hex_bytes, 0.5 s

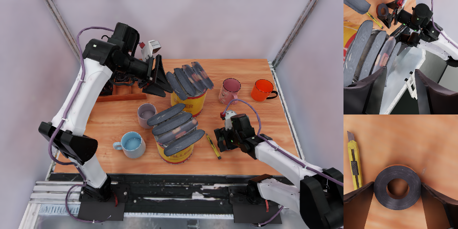R 240 836 343, -19 83 53, 93 -2 36, 71. L -26 511 391, 82 57 2, 56 -79 -24, 46. Camera 854, -1 86 51, 100 2 0

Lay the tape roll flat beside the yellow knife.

7F78007FE800807802A43800800800800800800798
